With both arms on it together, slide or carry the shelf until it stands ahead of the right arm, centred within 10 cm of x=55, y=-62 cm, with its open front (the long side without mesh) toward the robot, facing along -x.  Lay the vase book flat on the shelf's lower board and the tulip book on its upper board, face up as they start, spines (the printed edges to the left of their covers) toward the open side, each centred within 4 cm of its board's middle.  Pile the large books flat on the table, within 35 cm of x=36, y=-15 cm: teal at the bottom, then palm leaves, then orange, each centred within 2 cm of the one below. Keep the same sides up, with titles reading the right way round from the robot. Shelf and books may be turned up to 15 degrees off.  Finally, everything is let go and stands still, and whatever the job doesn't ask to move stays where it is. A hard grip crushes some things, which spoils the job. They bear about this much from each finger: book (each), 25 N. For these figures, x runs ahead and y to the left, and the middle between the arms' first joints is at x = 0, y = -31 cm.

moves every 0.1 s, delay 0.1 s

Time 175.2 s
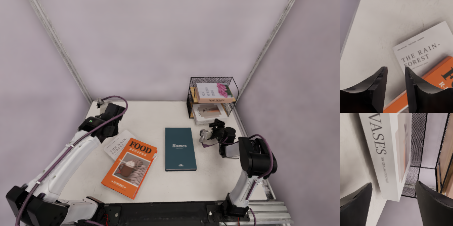C550 R582694393473529592501405531060 L427654349454567558588525541029

R504487503501502517487 L542495539509513491500
R502486504502501514487 L534495532507511493500
R503482505503500514487 L535496532507511493500
R505477507504500515487 L538494533508512492500
R508473508504501517487 L544494538509513491500
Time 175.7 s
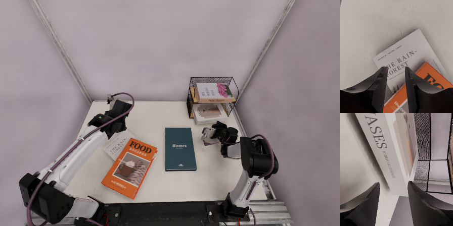C550 R585696392473529592518408534037 L436656359464566566593518532029

R506472509505500513490 L536494530508511493500
R506470509505500514495 L538493531508512493500
R506471508504500515500 L540492531509512493500
R510471508503501517500 L546492536510514492500
R507474508503500513500 L539492529508512493500
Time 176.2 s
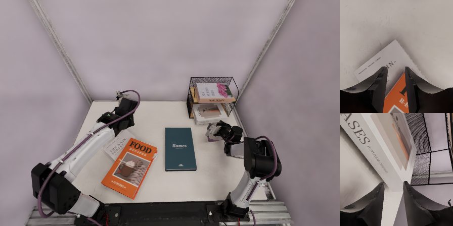C550 R590691393473524593535412533028 L447658369476564573597511523029

R508473508503500514500 L540492529509512493500
R508473508502499515500 L543489529510513492500
R512472508502500517500 L550488534511515491500
R510473507503500513500 L542488528509512492500
R509472507503500513500 L543489527509513493500
